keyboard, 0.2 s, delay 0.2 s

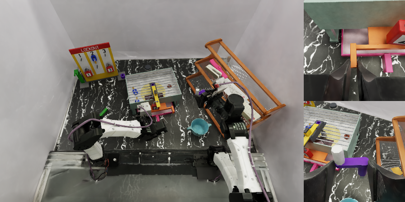R 229 689 456, -46 15 88, 89 1 46, 57. L -62 872 415, -18 43 89, 98 0 20, 10. Camera 962, -2 86 52, 100 2 0

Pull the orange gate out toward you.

R> x41 L> d1 s6 x10
